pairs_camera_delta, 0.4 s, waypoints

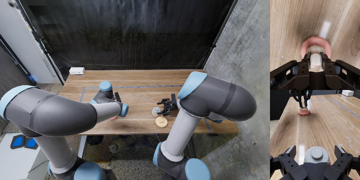R 178 143 1030, -88 23 43, 14 -72 68, 85. L -184 169 1028, -1 67 74, 34 70 -63, 20. Camera 930, 0 -68 -74

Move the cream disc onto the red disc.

R: position x=+1 y=-19 z=-17 rotation rx=+0.5 ry=+0.2 rz=-0.2 grip=+1 | L: position x=+1 y=+3 z=+3 rotation rx=+0.1 ry=+2.1 rz=+2.2 grip=+17
